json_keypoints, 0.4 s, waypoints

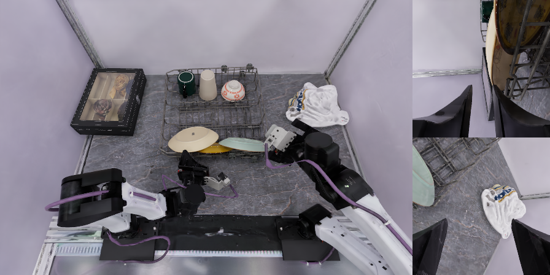R 249 -231 225, 87 25 -43, 50 -51 70, 85. L 222 103 143, 99 -12 -11, -12 -3 -99, 24. Camera -109 15 853, 49 3 -87, 1 -100 -3
{"right": {"points": [144.9, -261.9, 277.1, 222.6, -204.5, 188.7, 275.0, -258.3, 262.3]}, "left": {"points": [103.4, 117.9, 156.2, 219.3, 102.9, 120.8, 224.4, 104.0, 164.7]}}

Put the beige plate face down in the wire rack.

{"right": {"points": [144.9, -261.9, 277.1, 222.5, -204.5, 188.5, 275.0, -258.3, 262.2]}, "left": {"points": [98.2, 168.6, 188.4, 205.3, 136.6, 135.1, 220.2, 148.0, 193.3]}}
